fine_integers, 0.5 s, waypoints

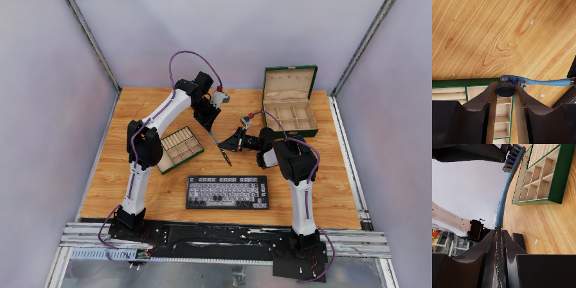R 357 17 97, 12 99 3, 32 -1 -95, 9. L 427 81 119, 15 -38 -91, -73 -67 16, 19. Camera -146 -47 954, 50 9 -86, 13 -99 -3
35733,1654,9667,-15391,-1565,-3521,857,42689,8080,11950,25892,-10850,4182,1903

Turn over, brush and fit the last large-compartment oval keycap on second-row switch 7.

36005,1695,9705,-15376,-1482,-3668,0,41606,7110,12181,25789,-9590,3481,0
